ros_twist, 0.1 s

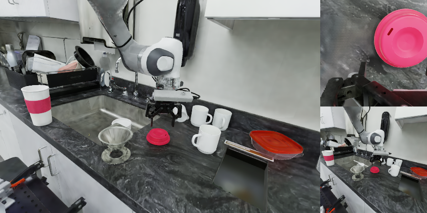R 550 -178 46, -4 -1 -100, -65 76 2, 84. Camera 29 -464 378, 80 47 -38, 53 -84 9

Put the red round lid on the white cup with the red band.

twist: {linear: {x: 0.002, y: -0.004, z: -0.001}, angular: {x: 0.00, y: 0.00, z: 0.00}}
gripper: {position: 0.084}
